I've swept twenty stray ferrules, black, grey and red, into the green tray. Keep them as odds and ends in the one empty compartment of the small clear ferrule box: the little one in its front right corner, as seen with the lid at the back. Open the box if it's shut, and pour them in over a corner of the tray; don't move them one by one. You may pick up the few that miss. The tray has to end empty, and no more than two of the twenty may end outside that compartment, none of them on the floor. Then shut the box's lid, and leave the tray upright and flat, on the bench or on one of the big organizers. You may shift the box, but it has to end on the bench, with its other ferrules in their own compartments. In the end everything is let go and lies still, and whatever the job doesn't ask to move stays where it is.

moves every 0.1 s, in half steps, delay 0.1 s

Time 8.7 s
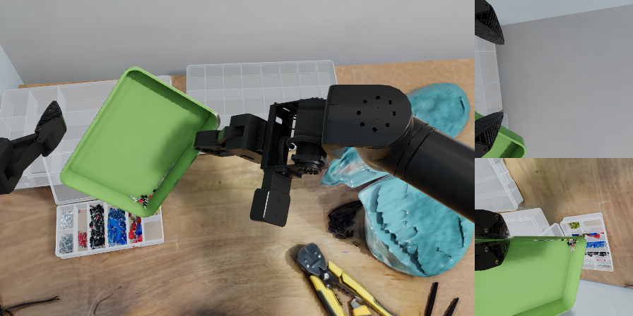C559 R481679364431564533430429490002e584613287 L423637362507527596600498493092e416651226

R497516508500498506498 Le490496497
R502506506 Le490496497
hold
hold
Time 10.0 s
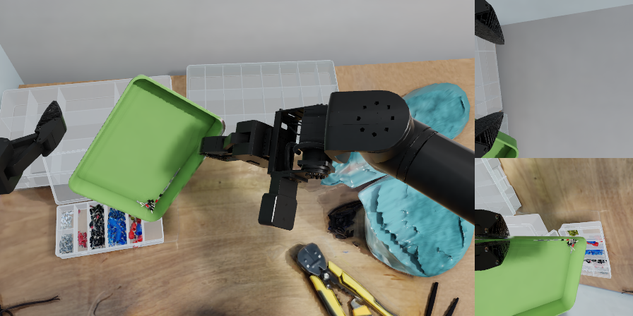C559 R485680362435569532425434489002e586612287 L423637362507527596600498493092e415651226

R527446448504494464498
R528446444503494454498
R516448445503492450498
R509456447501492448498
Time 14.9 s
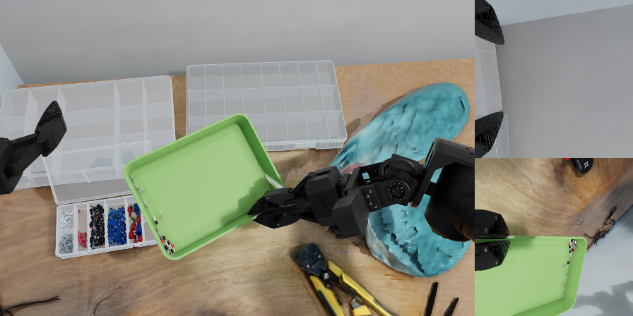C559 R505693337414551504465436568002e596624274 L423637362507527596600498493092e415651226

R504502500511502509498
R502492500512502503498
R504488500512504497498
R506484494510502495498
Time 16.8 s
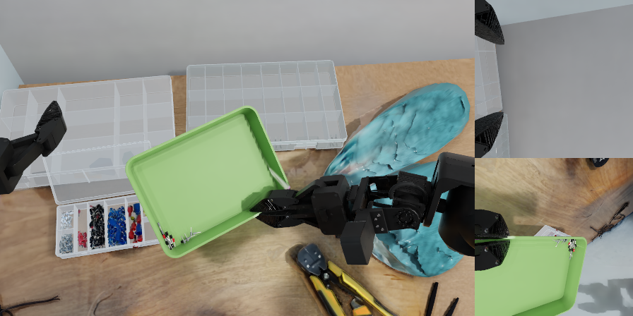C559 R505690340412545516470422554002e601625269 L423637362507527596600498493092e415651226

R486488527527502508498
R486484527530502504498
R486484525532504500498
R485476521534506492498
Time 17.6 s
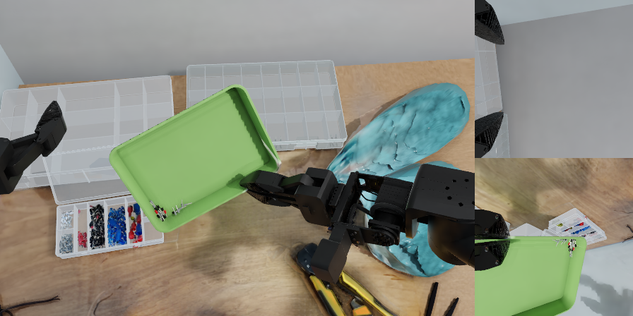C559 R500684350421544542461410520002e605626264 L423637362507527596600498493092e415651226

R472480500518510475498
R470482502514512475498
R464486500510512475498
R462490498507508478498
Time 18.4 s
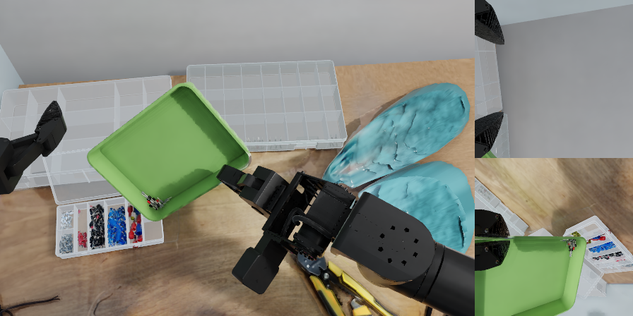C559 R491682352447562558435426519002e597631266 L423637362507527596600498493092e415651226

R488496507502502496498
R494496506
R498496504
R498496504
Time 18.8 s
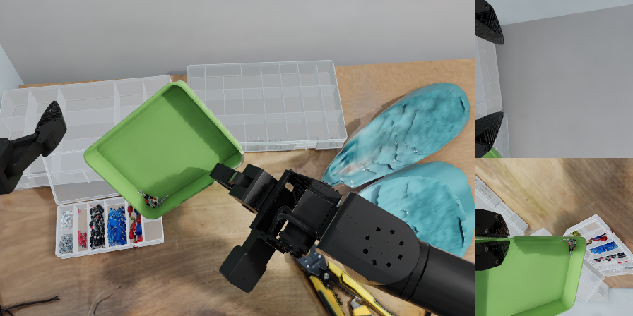C559 R490682353449563559434428520002e595632267 L423637362507527596600498493092e415651226

R498496504
R498496504
R498496502
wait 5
R500502494508500499498
R501504490514500499498
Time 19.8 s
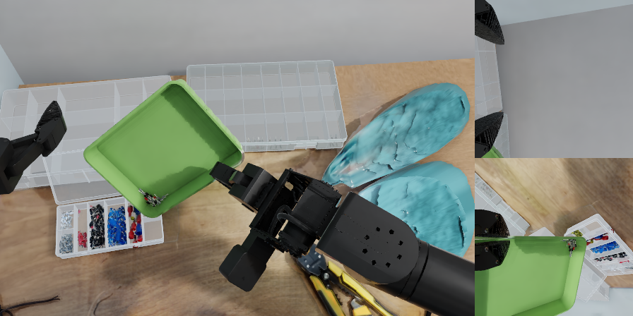C559 R489680354449560562434427517002e595633266 L423637362507527596600498493092e415651226

R502516476518496499498
R506518474522496501498
R506520472520498499498
R504518472520498499498
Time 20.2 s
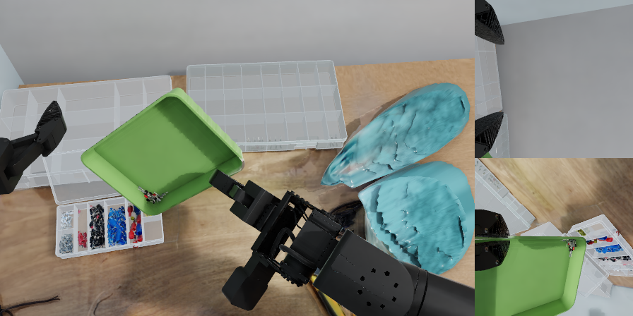C559 R490682350448550569434425504002e597635262 L423637362507527596600498493092e415651226

R500512476520498499498
R502514476518498499498
R503510478516498499498
R503510478516500497498
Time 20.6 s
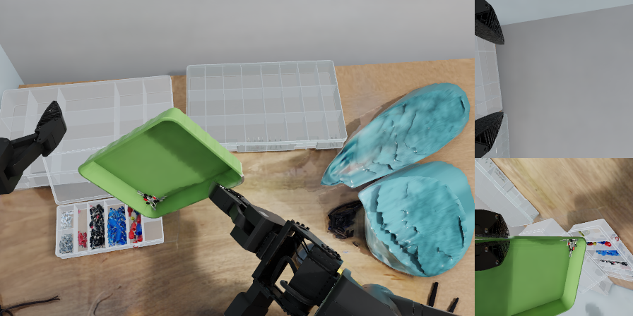C559 R489682346447538575434426491002e597638257 L423637362507527596600498493092e415651226

R503508480516500497498
R499510478514498497498
R501508482514500497498
R501508482514500499498
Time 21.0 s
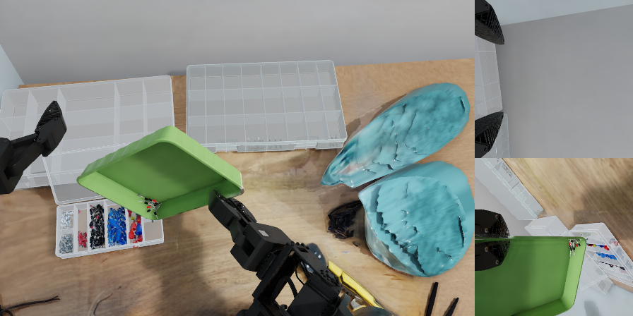C559 R490682343447529580432429482002e597640254 L423637362507527596600498493092e415651226

R499508480512500497498
R499510480512502495498
R497506480514504495498
R496510476514504495498
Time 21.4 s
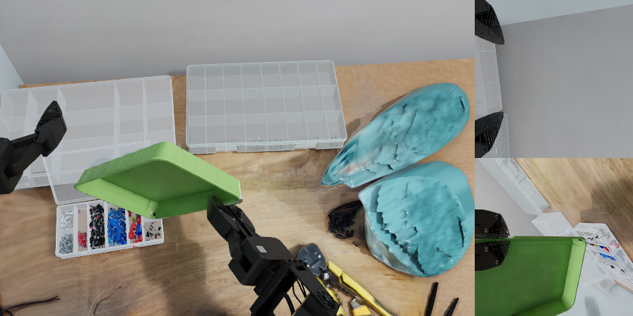C559 R489681340448521583431432474002e595643251 L423637362507527596600498493092e415651226

R496510474516502495498
R496510476516504493498
R496510476514504493498
R494508476514504493498
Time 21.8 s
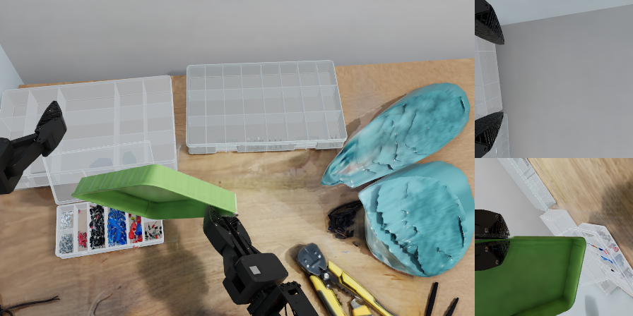C559 R487680335451512586428439467002e591646248 L423637362507527596600498493092e415651226

R499510482512504495498
R499508484508502497498
R501508492
R502506496
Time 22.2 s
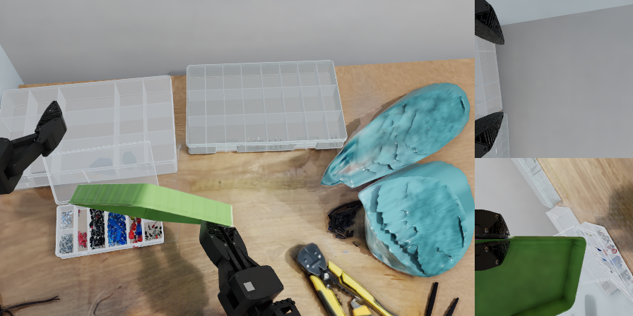C559 R487681333452507587426443464002e589648246 L423637362507527596600498493092e415651226

R502506498
R502504498
R502504500
R504506500
R502504500
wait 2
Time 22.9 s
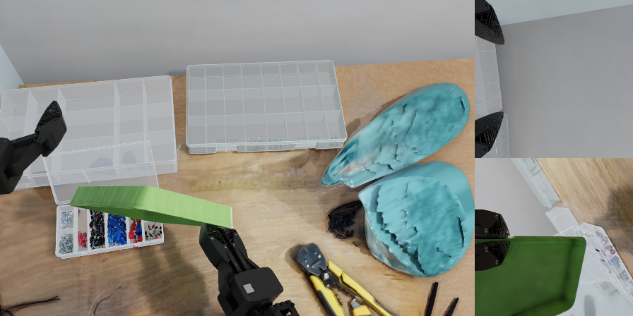C559 R487681333452508588426443465002e589648246 L423637362507527596600498493092e415651226

hold
R502500506492502501498
R503498514486502501498
R502484528476500504498
R504478538468500506498
R505468546464502508498
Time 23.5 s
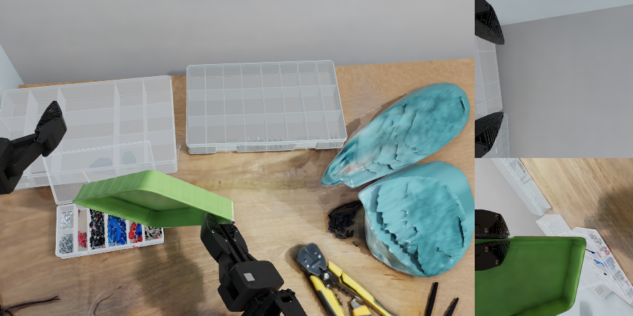C559 R488683336453524585427436477002e592644250 L423637362507527596600498493092e416651226

R505470548458502509498
R507466546458502509498 L502508502497492492500
R511464543458504509498 L504516504495486486500
R516468531459506511498 L512524507490476475491
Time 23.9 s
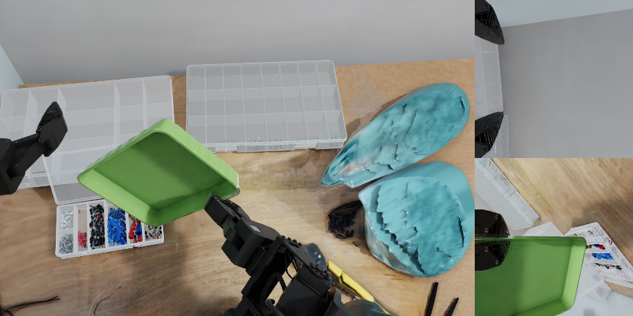C559 R489681343453549573430429503002e596638258 L424640362504529596600493498092e422652228

R522470525461508513498 L513532511488466467491
R525476514459508511498 L523536515487460457485e617512540
R527478510459510511498 L525544514485454453489e582502533
R528480506459512513498 L523548515483454453486
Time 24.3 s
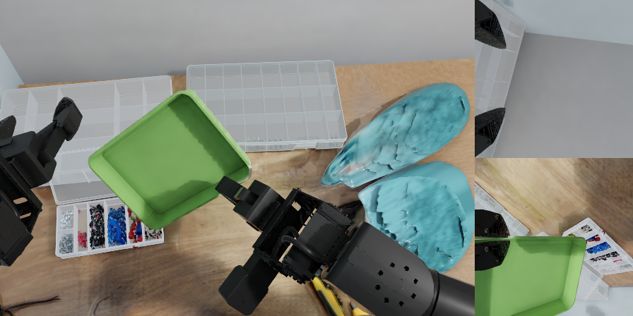C559 R494678345452567557437429531002e599633263 L425648364484541590590468530078e438655234

R530488502459512513498 L527554516483456455490
R538500496461516513498 L527554516483456455486e504492526
R541506489463518514498 L531554514481456455490e500488534
R545522477461520517498 L529552514481456457486
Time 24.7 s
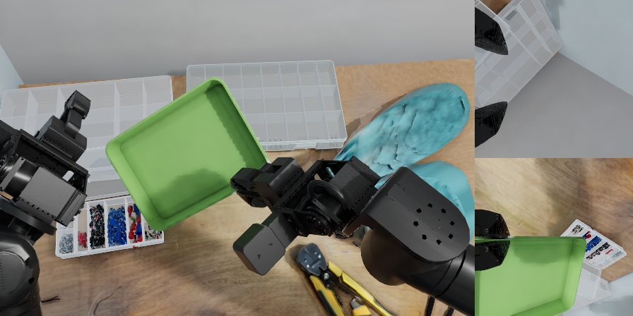C559 R500678342450577539449437558002e600631263 L429659366472559575558448563063e443653240

R546532475461524517498 L531548518483456457490
R544544471461524517498e511518461 L533550518483456455486e500474556
R540550469463522518498 L531548518483456455490e496468562
R536560472463520520498 L525546516483456459494
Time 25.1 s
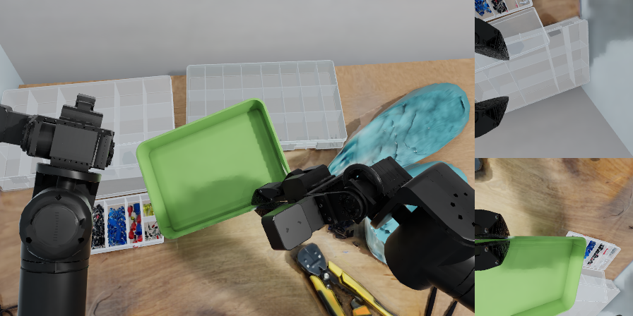C559 R508686336445579525467451581002e603633257 L434670368472578557514445582049e445648251

R534566474465520520498 L525546516483456459500
R529576482469516518498 L527546516483456457500
R519582485475510518498 L523544517481454457500
R511572491481508513498 L519536515484460463500
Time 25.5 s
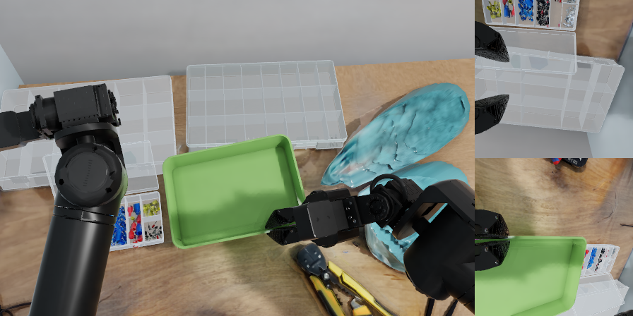C559 R513700331436575514482467593002e603637252 L439681370484591538468459585047e445639263

R508558493485506509498 L515530513486466469500
R502540498492504507498 L511520511491476479500
R502534500496502504498 L505512510495484486500
R498526500 L502504506500492494500
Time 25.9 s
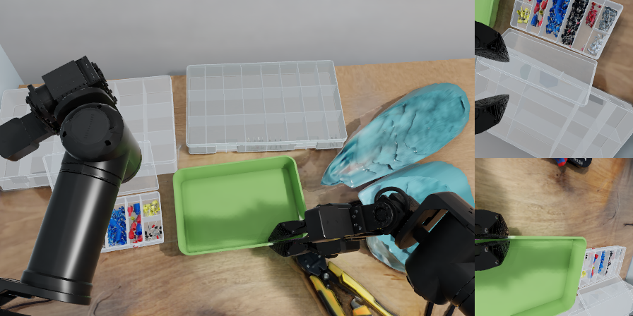C559 R515710330432573510486473595002e600639252 L441686372495596529446473580047e445631272

R498524500
R496510504500500500522 L502496502e480492505
R498504504500500500522 L502496502e474490508
R500500502500500500518 L492492507
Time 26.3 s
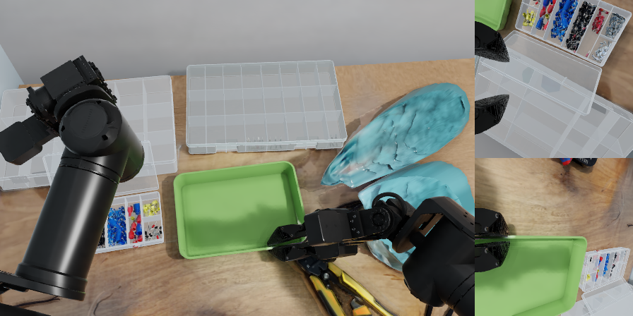C559 R514713330432573510486474596015e598640252 L441687372495596529445473579047e444630273

R500500500500500500508
L504502498
hold
hold
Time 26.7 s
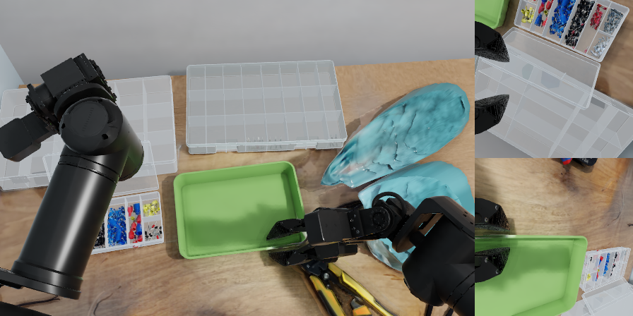C559 R514713330432573510486474596022e598640252 L441686372495596529445473579047e442629273

hold
hold
hold
hold
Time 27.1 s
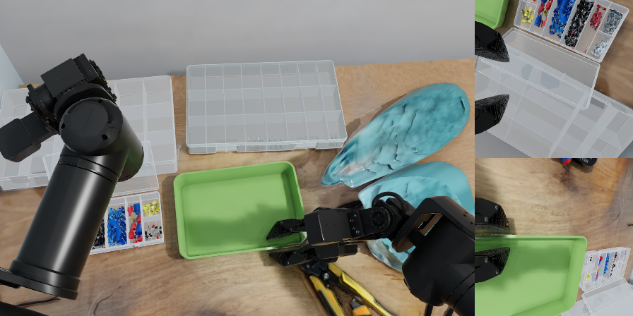C559 R514713330432573510486474596022e599640252 L441686372495596529445473579047e442629273

R500486496 L500520502
R501472492 L500540504
R507450486500500500509 L504556498
R511436481500500500509 L504562496
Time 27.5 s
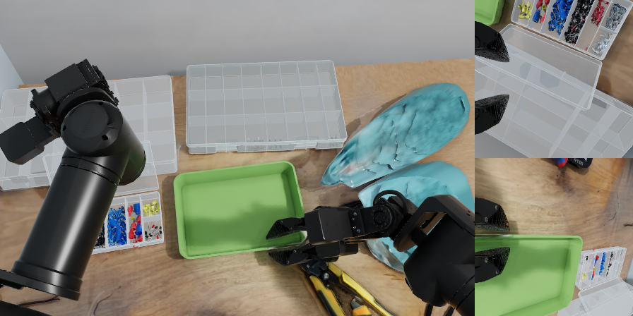C559 R515708329432573510487474596024e601638251 L441692374494595530445472579047e442630273

R515432487502500500507 L505546482e486508493
R521436491 L506526470e471520482
R520452495 L500496466508502505500
R514466497 L507478461514502503500
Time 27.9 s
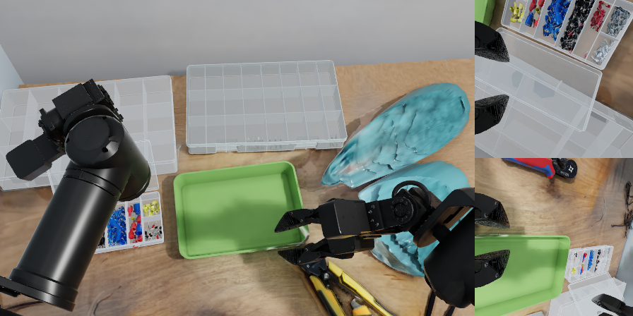C559 R518695327432573511487473595031e607635248 L442696370494595532445470578047e439634269

R508484497 L512476445520502503500
R504496500 L514474433524502504500e443554422
L519488423524502504500e444550413
L519496423524504504500
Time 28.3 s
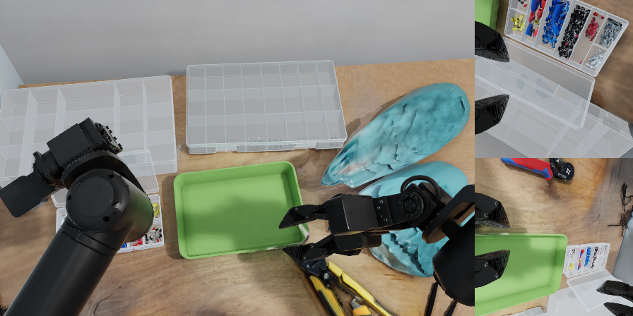C559 R519693327432573511486473595031e609634248 L443690359491587548446455571047e431645253

L521514420524502502500
L519528419522502503500
L518546415508502499500
L514556415494500498500
